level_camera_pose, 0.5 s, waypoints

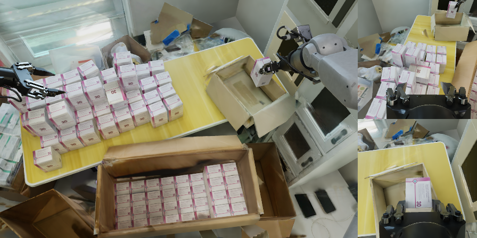R 317 819 623, -21 87 45, 95 9 29, 50. L -348 663 460, 55 74 38, 57 0 -82, 72. Camera 997, 0 89 46, 100 0 0
R579705406479587545595509529050 L413666365555574538557500418072

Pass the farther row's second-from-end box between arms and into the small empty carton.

R580724405479587544596509528038
